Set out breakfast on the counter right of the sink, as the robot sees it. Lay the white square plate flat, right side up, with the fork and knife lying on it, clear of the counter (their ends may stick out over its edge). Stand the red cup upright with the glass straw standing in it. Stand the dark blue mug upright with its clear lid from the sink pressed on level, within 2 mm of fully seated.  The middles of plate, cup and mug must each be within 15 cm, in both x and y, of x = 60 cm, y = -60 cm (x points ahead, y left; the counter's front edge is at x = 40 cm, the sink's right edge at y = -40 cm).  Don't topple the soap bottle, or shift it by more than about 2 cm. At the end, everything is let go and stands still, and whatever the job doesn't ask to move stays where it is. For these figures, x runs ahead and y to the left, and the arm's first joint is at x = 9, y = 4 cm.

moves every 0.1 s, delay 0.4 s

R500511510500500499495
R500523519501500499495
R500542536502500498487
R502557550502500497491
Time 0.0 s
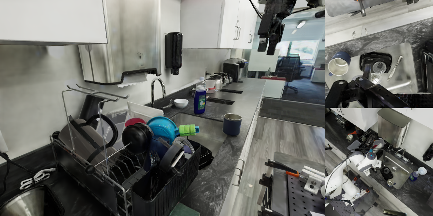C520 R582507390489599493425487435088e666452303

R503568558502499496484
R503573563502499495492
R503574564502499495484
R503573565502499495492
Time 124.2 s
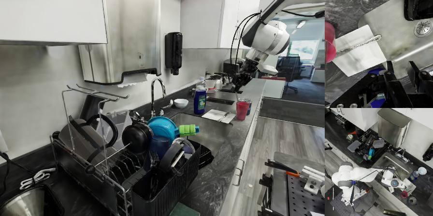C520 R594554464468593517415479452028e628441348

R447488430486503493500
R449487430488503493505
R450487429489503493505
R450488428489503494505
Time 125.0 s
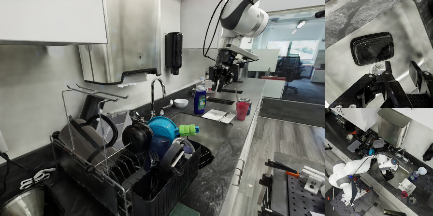C520 R555545425478596481413472460033e626440340

R446486432489504494500
R445490433489503494505
R444494433489503494505
R444504433490503494500
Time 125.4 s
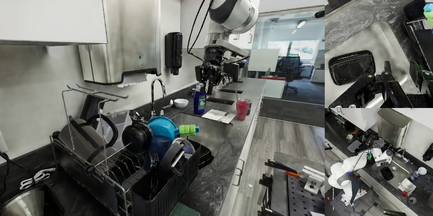C520 R537542403481594471412470462034e624439337

R445511433491503494500
R447521434493503495500
R447529436496504496500
R450535439498504496500
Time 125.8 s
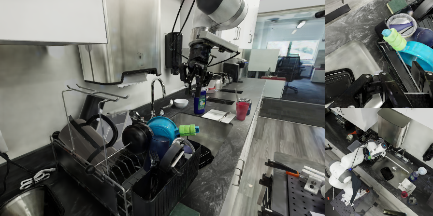C520 R520539382483591462412469465040e621440336

R453539440499504497500
R460534450499504497500
R467528461499504497500
R479518479499505498500
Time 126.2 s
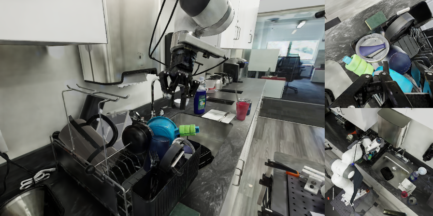C520 R504544360485589457411469466040e614441338

R487509492500505498500
R493504500500505498500
R496501502500504498500
R497501501500504498500
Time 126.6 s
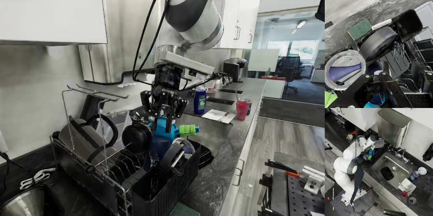C520 R494553344487589456411469465040e606443340

R498501501500504498500
R499502501500503498500
R499502501
R499502501
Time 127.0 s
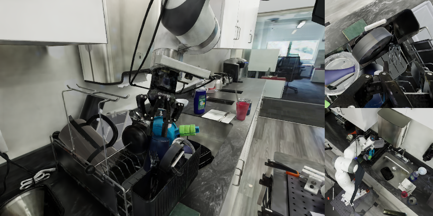C520 R492554343486589456411469466040e604444340

hold
hold
hold
hold
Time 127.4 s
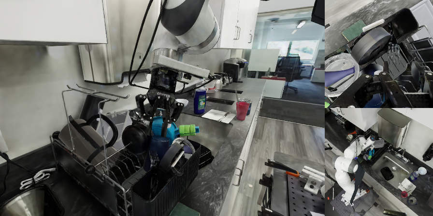C520 R491555343486588456410470469040e604444340

hold
R500509496501498500500
R499518491502497501500
R498525487501496501500
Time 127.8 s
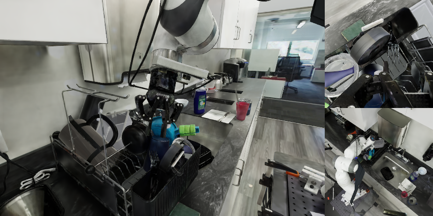C520 R491555343486589456409471470040e603444341

R499530485501496501500
R500529487501496501500
R501526488501497502500
R501522489500497502500
R502520489500497502500
R502513492
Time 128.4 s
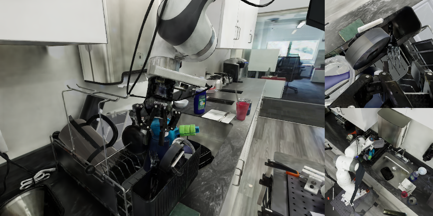C520 R489561340487589456410471468040e600445341

R503508494
R503503496
R504500496
R504500496
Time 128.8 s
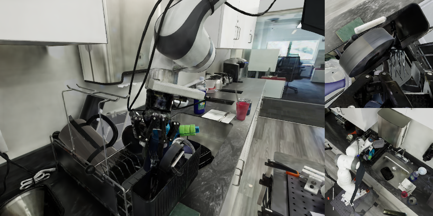C520 R488568337487589457410471467040e596447342

R504500496
R504500497
R505500497
R505500498
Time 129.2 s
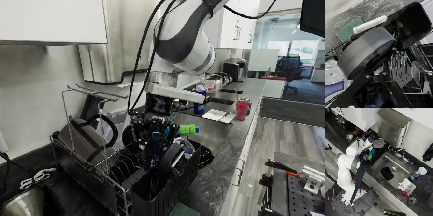C520 R488569337487590457410471466040e595448343

R505500498
R505500498
R505500498
R504501498
